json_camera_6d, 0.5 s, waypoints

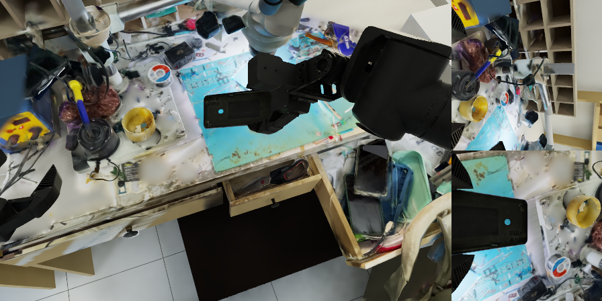R 53 -91 690, -54 14 83, -1 -99 16, 77. L -321 8 550, 27 -73 63, 96 25 -12, 94. Camera 703, 0 -42 -91
{"right": {"position": [0.053, -0.091, 0.690], "rotation": [-0.841, -0.081, -0.535, -0.006, -0.987, 0.158], "gripper": 0.077}, "left": {"position": [-0.321, 0.008, 0.550], "rotation": [0.072, -0.638, -0.766, 0.961, 0.251, -0.118], "gripper": 0.094}}

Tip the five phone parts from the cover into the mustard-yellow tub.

{"right": {"position": [0.071, -0.069, 0.733], "rotation": [-0.700, -0.434, -0.567, 0.307, -0.900, 0.309], "gripper": 0.070}, "left": {"position": [-0.321, 0.008, 0.550], "rotation": [0.072, -0.638, -0.766, 0.961, 0.251, -0.118], "gripper": 0.094}}
